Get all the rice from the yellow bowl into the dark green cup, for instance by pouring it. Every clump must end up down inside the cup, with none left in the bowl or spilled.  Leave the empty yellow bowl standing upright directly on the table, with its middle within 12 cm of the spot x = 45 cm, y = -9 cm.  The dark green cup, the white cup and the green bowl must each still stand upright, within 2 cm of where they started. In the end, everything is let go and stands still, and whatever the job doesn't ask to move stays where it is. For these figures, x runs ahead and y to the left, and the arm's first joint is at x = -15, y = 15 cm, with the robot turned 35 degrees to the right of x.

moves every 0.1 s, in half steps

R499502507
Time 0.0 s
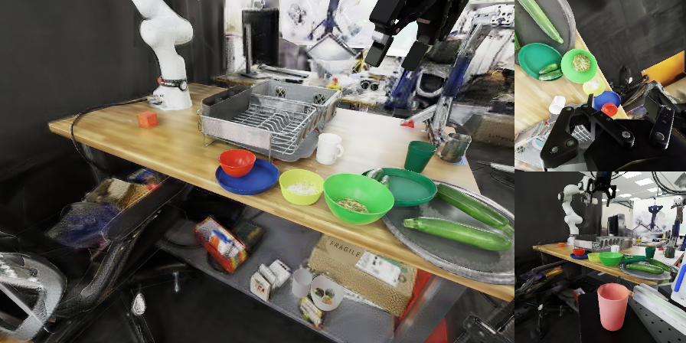C532 R546521345479597510415487448089e637423255

R500506513
R498522546499496502483
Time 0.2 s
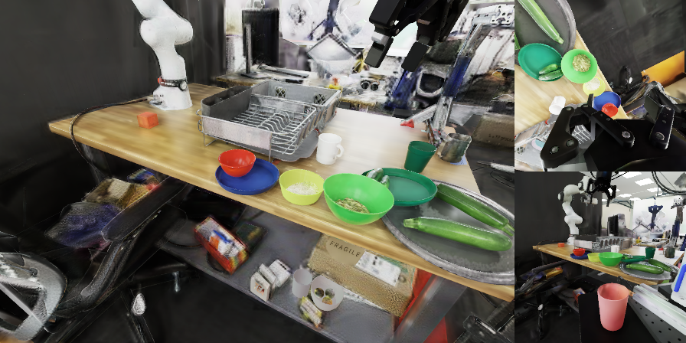C532 R546522345479597510415487448087e637423256

R496538578499492502483
R495564617496484505470
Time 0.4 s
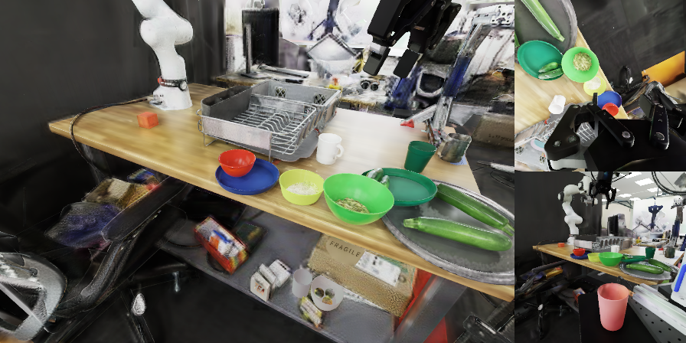C532 R546524349478597510416487447074e635423259

R492586643493476505480
R488606653490470505469
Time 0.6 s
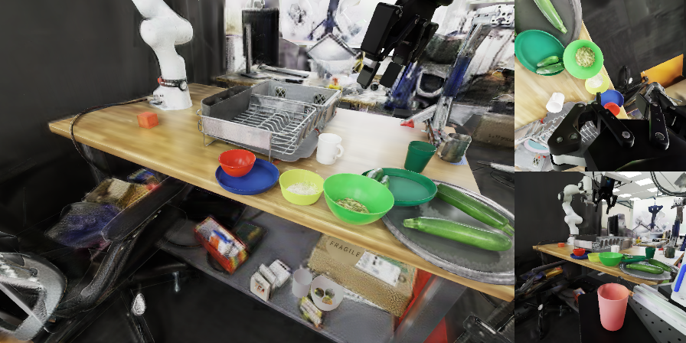C532 R547530358477597507420485442060e631423267

R484618655490466505476
R481626649491464508481
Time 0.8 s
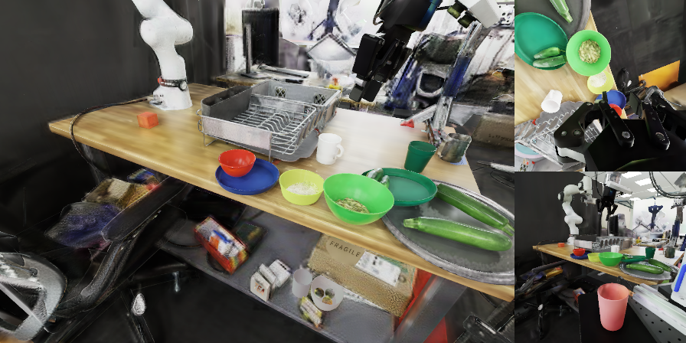C532 R547539367476597502425483436042e624424278

R478630644491462508491
R477638635492462509500
